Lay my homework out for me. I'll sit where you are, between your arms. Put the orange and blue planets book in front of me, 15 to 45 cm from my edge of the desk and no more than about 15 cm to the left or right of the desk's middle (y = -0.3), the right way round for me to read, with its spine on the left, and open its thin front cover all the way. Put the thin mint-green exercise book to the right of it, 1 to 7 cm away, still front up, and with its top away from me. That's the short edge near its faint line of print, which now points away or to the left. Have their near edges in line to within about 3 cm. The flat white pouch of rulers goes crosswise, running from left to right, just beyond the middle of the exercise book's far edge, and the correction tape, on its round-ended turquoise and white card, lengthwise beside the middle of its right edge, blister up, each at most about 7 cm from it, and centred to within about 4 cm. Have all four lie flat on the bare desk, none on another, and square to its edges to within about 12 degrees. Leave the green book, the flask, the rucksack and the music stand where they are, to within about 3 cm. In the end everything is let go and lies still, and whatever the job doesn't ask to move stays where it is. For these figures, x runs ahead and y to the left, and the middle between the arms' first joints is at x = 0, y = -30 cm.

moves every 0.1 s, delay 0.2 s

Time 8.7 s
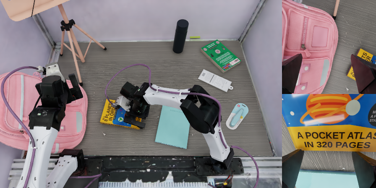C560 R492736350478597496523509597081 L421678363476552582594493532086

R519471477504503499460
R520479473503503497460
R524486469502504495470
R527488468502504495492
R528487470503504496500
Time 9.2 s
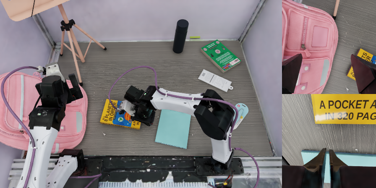C560 R498729340480598495522509597004 L421678363476552582594493532086

R528487472504504496500
R529489474504504496500
R530491474505504496500
R532494475504505496500
R531500476505505496500
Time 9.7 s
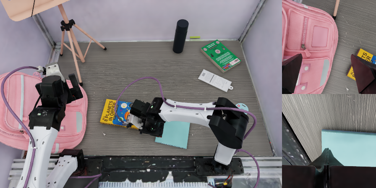C560 R509728325487599493521510597000 L421678363476552582594493532086

R528505479505505497500
R524509483505505497500
R516507490505504499500
R506508497506505502500
R500509501506504504500
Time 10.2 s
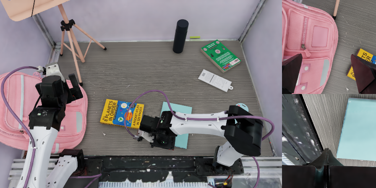C560 R522732312496600491521510597000 L421678363476552582594493532086

R499511503506504504500
R497509504506504504500
R496507505506504504500
R494504506506504504500
R495504506506503504500
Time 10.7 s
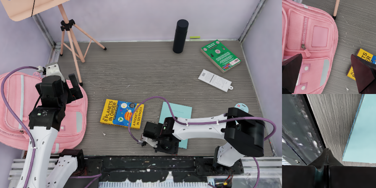C560 R525737309497600491522509597000 L421678363476552582594493532086

R495505507505503503500
R495507507505503503500
R495506508505503503500
R495505508505503502500
R496503508505503501500
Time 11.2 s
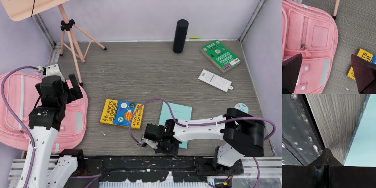C560 R525739309495600492522509597000 L421678363476552582594493532086

R496501508504503501500
R497501507504503501500
R497501507504503501500
R497501507504503501500
R498501506504503500500
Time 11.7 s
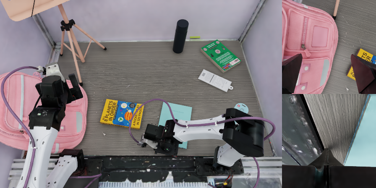C560 R524740309494600493522508597000 L421678363476552582594493532086

R499500505503502500500
R500500503
hold
hold
hold
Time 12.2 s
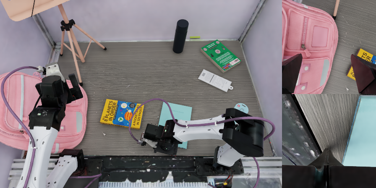C560 R524740311494600496524505597000 L421678363476552582594493532086

hold
R501500504
R502500509
R504500516
R506500522
R508500528500496500500
R509499531500492501500
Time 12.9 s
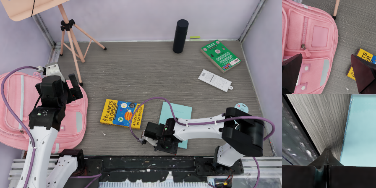C560 R525740313494600497527505596000 L421678363476552582594493532086

R509499533500489501500
R509498535500487501500
R508498536500486501500
R506497537500486502500
R506496539501486502500 L509511502496503499500
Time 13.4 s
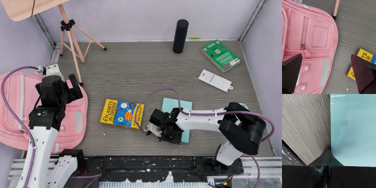C560 R530741324495600496524505597000 L421678363476552582594493532086

R505496539501486502500 L518522503492507498500
R504496537501486502500 L527533503487509497500
R502496535501486501500 L532541501484511496500
R501496529501487501500 L529537499486509496500
R500496526501488501500 L528537494485509496500
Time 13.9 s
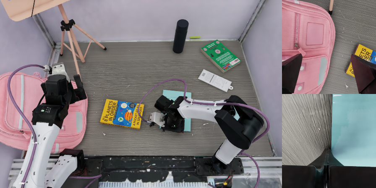C560 R534741336495600495515506599000 L426684365481558579596495527086

R501496524501490502500 L529536490485509496500
R500496522501491502500 L527532490486508496500
R499496519501493502500 L528536486485508497500
R497496515501493501500 L527537483484508497500
R497496513501494501500 L525534483485508498500
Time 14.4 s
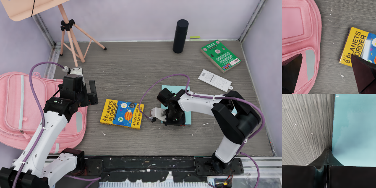C560 R536741343496600494507506600000 L437698364492572569599496515086

R497496510501495501500 L524535479483508498500
R497496509501497502500 L524535477483508499500
R497496508501497502500 L522532476484507499500
R497491503501498502500 L521534472482507500500
R497485498501498502500 L520533469482507501500
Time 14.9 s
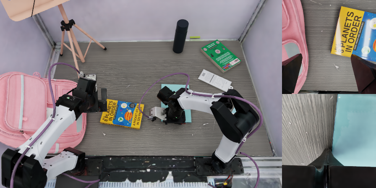C560 R536741344496600494504506600000 L447710359500583555600498504086

R497483495 L516530470483506501500
R496472495501498502500 L517531467483507502500
R496463496 L516530466483506502500
R495459496 L517530466484506503500
R496467495 L510522473487504502500
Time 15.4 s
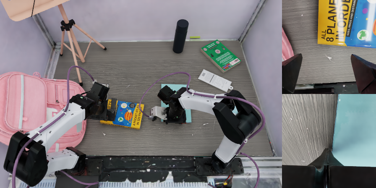C560 R536738344496600494503506600000 L455722350504592539600499493086

R500470492 L508518480491501501500
R502473491 L507514486494500500500
R501472492 L508515487494500500500
R500472494 L508515489495500500500
R500474494 L507512492497500499500
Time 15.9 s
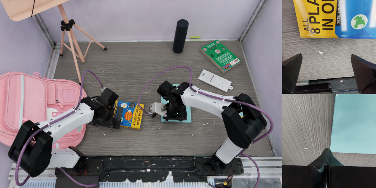C560 R535729344495600495502505600000 L460730343503596528599500487086

R500478494 L506510493
R500480494 L504509494
R500481494 L503510495
R500481494 L501511496
R499480495 L501511496
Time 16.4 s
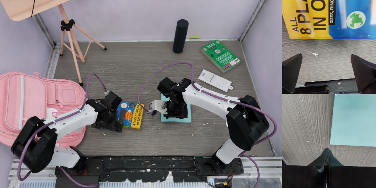C560 R535723344496600495502506600000 L462734341504597526599500486086

R499483495 L501508497
R499486495 L501505497
R499489495 L501503497
R498489495 L500503496
R498490496 L500503495
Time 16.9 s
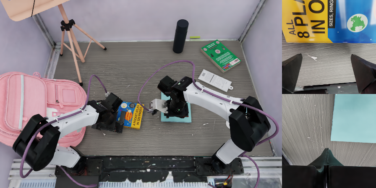C560 R536720344496600494502506600000 L463736341504597526599500486086

R498491497 L499503495
R498494498 L499502495
R499498498 L499501497
L499501498
hold
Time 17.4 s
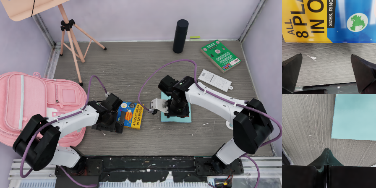C560 R536717343495600496501504600000 L463737340504597525599499487086

hold
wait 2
L500500504
L501500508
L503500515499501500500
L506498523
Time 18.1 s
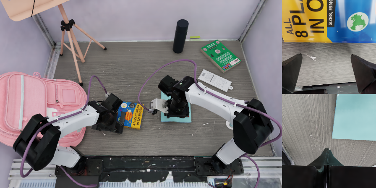C560 R535717343494600495502505600000 L463737340504597524599500487086

L507494533502506498500
L507493538504511498500
L505492540504518498500
L504492542505524497500
L504492544505528497500
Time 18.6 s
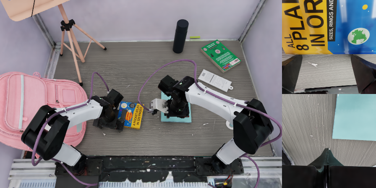C560 R535717343494600495502505600000 L463739344503598519599500483086

L506492545505531497500
L510492546505532496500
L513492546506533496500
L514492544505533496500
L515492543505533496500
